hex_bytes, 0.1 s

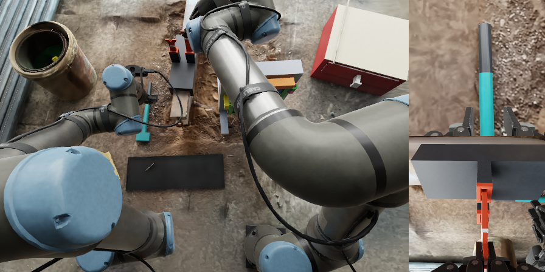R -85 588 529, -64 77 6, -8 1 -100, 6. L -282 804 380, -5 97 23, 100 6 -2, 36. Camera 831, -4 96 27, 100 4 0

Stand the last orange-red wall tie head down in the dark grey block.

822800829800800800FFF800800800800800800968
